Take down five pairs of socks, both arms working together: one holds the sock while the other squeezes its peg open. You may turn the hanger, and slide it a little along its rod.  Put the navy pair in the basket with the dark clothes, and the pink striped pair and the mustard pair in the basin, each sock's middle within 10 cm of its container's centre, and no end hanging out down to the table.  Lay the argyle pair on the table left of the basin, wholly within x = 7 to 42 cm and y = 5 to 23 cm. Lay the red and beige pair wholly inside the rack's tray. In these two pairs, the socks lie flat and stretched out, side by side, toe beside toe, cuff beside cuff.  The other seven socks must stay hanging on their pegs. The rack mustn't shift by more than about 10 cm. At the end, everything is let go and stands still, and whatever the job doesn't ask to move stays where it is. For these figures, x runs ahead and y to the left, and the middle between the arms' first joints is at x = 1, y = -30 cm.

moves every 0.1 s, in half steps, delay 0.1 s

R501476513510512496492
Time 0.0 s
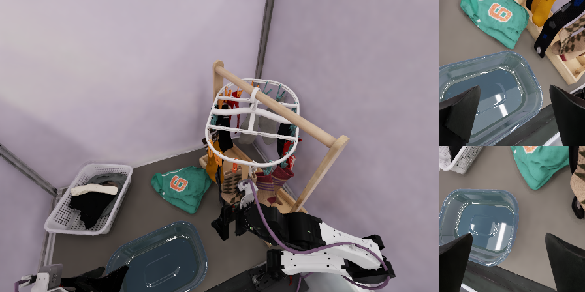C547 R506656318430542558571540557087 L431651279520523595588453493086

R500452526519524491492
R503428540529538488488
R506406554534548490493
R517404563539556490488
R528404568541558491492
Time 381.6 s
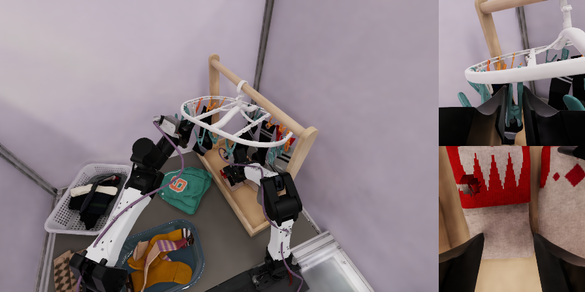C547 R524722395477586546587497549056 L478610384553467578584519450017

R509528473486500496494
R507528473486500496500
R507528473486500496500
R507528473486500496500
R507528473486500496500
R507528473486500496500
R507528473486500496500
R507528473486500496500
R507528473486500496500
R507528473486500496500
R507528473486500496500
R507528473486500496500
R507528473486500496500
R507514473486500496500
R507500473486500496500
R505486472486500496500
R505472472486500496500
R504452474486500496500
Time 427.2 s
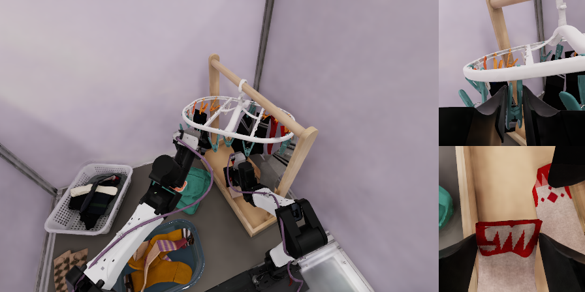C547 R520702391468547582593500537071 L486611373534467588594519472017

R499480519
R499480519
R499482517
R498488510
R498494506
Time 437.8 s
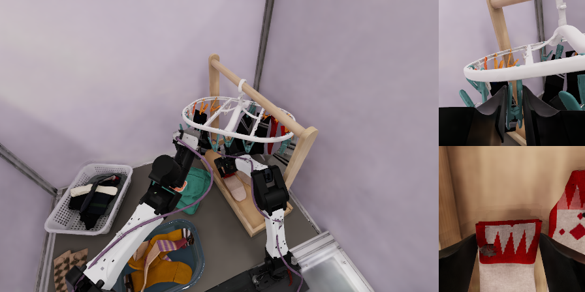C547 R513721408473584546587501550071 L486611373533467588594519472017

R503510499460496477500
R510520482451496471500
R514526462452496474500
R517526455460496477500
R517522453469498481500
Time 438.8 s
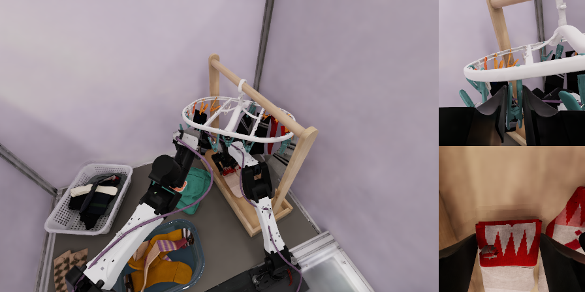C547 R512724412483596522586504551071 L486611373533467588594519472017

R502508486491498490500
R502506484493498491500
R503504482495498491500
R502504484497498492500
R502504486497498492500
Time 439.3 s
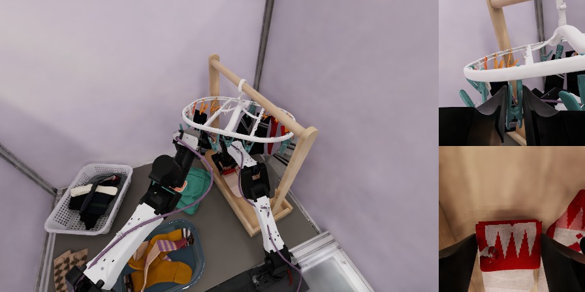C547 R512725412484597519586504551071 L486611373533467588594519472017

R501502487497500492500
R501502487498498495500
R499502491
hold
hold
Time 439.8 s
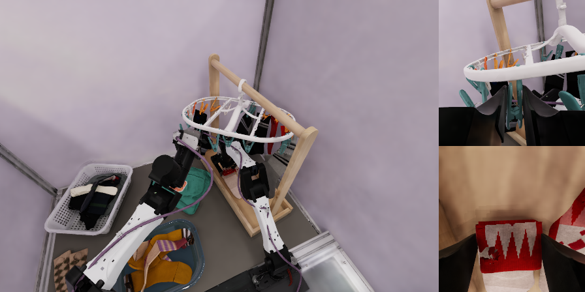C547 R512726410487598517586502552071 L486611373533467588594519472017

hold
hold
R502484501498502499500
R503470499
R503456499
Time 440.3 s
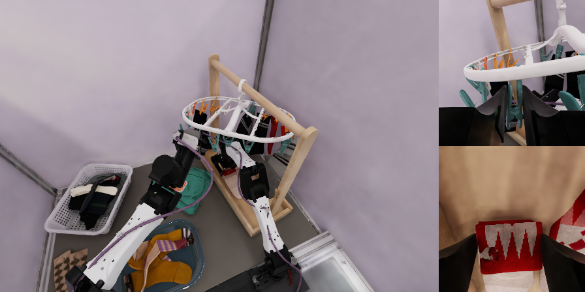C547 R512725410488598517586502552071 L486611373533467588594519472017

R500452500498502499500
R501456498
R502460494
R502478490
R503492488494502498500
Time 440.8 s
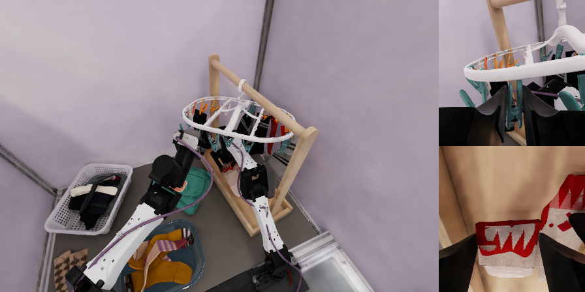C547 R512715411487597519586501552071 L486611373533467588594519472017

R499502497508502506500
R492502508522502514500
R487490521536502522500
R471450559558502533500
R460434585570502540500
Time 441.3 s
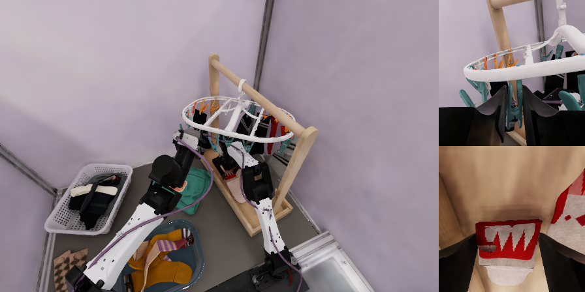C547 R515721404487597519586501552071 L486611373533467588594519472017

R460440585569502542500
R462456575566500540500
R464462572563500541500
R466460570563500541500
R470454572565500542500
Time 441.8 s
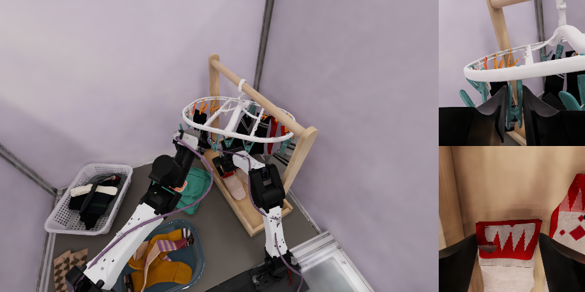C547 R511721408473585545585499553071 L486611373533467588594519472017

R472446573565500542500
R473442571567502543500
R473442571567502543500
R473450565565500542500
R477454555549500533500
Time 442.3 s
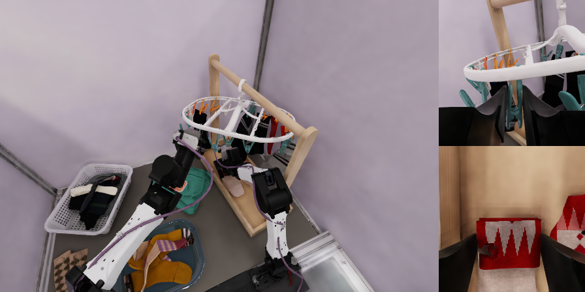C547 R509721413461562568585498552072 L486611373533467588594519472017

R483454545535500525500
R486458538522500520500
R489464532517500516500
R492474525512498514500
R495480522508498512500
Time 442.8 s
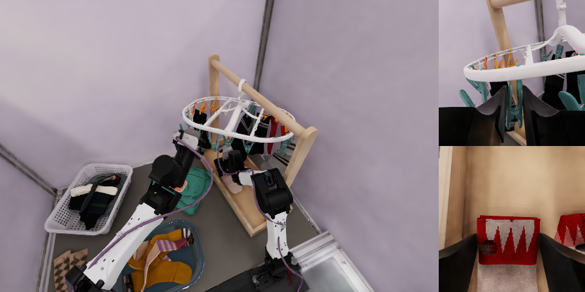C547 R507718417457551575586497552071 L486611373533467588594519472017

R497484518507500509500
R497490512504500506500
R494494508
R494498504
R497498503
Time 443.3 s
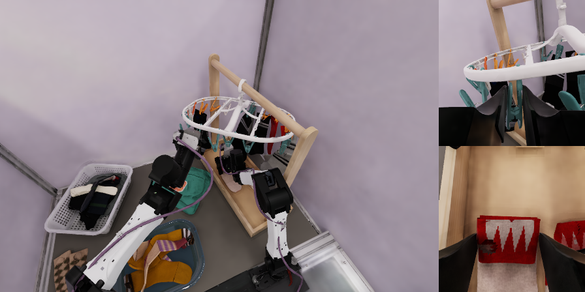C547 R507716418454547576586500552071 L486611373533467588594519472017

R498496504
R498494504
R498494504
R498494504
R498494504
R498494504
hold
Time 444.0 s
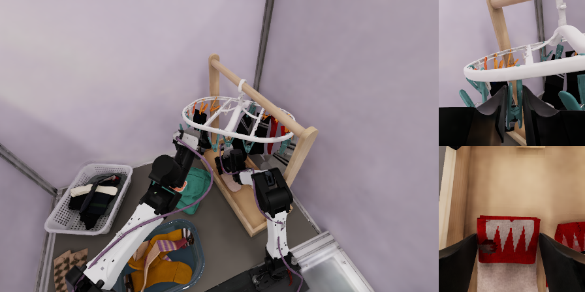C547 R507716419454546576586500552071 L486611373533467588594519472017

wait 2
R501504498
R502504496
R502504496
R501504498
R503504499
R503502499
hold
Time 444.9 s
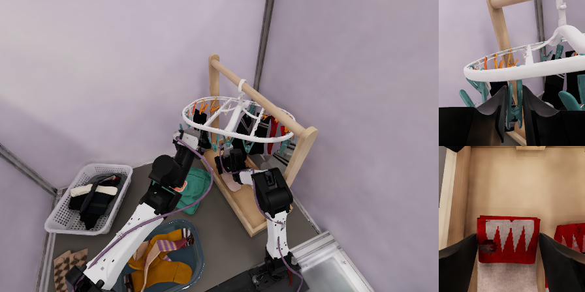C547 R507716419454547576586500552071 L486611373533467588594519472017

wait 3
R502500494
R504500491
R505500487
R507500483
R508500480
R511498474
R513492475
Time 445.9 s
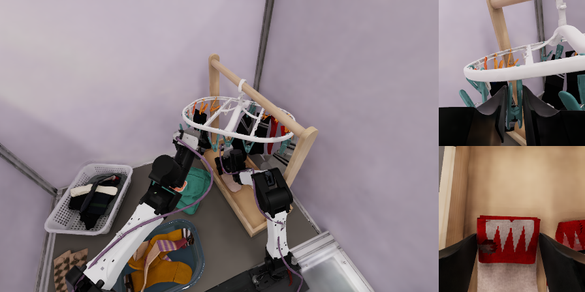C547 R508718417455549575586500552071 L486611373533467588594519472017

R511484479
R508476486507502503500
R508474492507502503500
R507476494507502503500
R504476495507502503500
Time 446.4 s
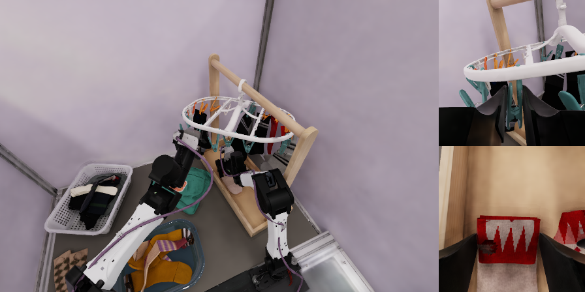C547 R508719415455550574586500552071 L486611373533467588594519472017

R504476495507500503500
R503478497506500502500
R502484501
R502494501
R504504500
